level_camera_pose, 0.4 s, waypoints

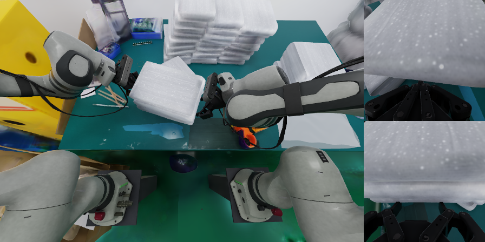R 83 545 298, -58 80 17, 29 1 96, 88. L -194 531 389, 60 80 3, -19 18 -97, 0. Camera 706, 0 93 38, 100 0 0
R521636324442580517529501596088 L452633347560580503481518403000

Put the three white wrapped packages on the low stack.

R517633332444578527543500590088 L459631361565576500470525408000
